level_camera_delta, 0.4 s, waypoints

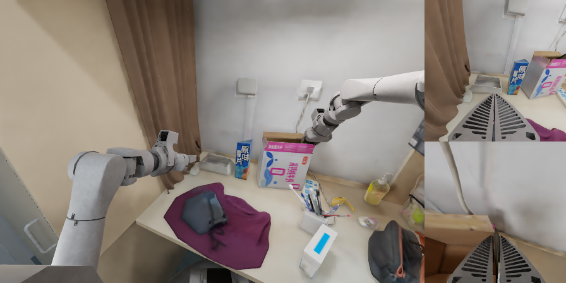R 475 429 766, 7 82 57, 99 -1 -12, 11. L -76 385 599, 41 45 79, 91 -12 -40, 0. Base. Camera 647, 0 46 89, 100 0 0

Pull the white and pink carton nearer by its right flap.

R483488500500500507489 B500500500
